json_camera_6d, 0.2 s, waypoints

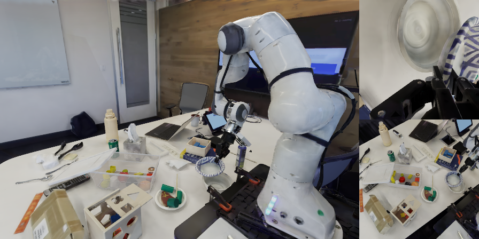R 203 222 960, -45 88 -13, -57 -40 -72, 14. Camera 650, 3 -94 -33
{"arm": {"position": [0.203, 0.222, 0.960], "rotation": [0.687, 0.248, -0.683, -0.572, -0.395, -0.719], "gripper": 0.014}}

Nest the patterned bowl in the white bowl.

{"arm": {"position": [0.218, 0.220, 0.954], "rotation": [0.731, 0.249, -0.636, -0.544, -0.351, -0.762], "gripper": 0.014}}
